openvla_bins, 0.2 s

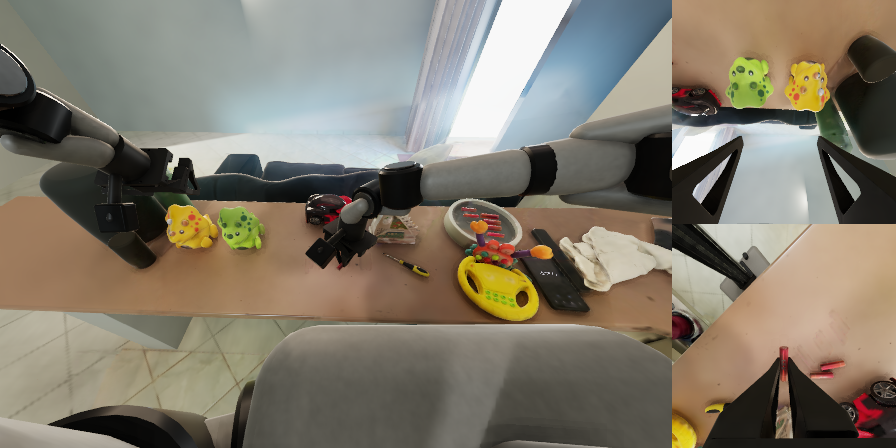R 19 88 501, -12 78 62, -75 -48 46, 9. L -328 -68 426, -2 28 96, -100 2 -3, 90. Base. Camera 491, 0 -69 -73

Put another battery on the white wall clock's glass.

151 123 127 128 139 139 0 128 128 128 128 128 128 255 128 128 128
